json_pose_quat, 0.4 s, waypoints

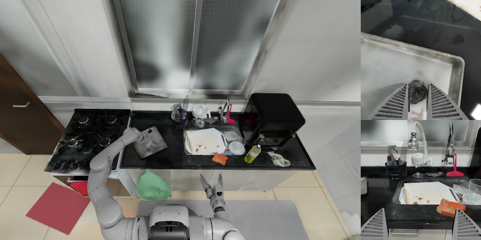R 338 -255 189, 93 2 -36, 2 -100 0, 119. L 669 166 30, 31 -32 -90, -71 -71 1, 34. Camera -72 -16 1268, 63 -3 -77, -1 -100 3
{"right": {"position": [0.338, -0.255, 0.189], "rotation": [0.006, -0.826, -0.007, -0.564], "gripper": 0.119}, "left": {"position": [0.669, 0.166, 0.030], "rotation": [0.090, 0.900, -0.371, 0.208], "gripper": 0.034}}

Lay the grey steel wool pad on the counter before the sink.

{"left": {"position": [0.670, 0.167, 0.027], "rotation": [0.086, 0.900, -0.374, 0.208], "gripper": 0.036}}
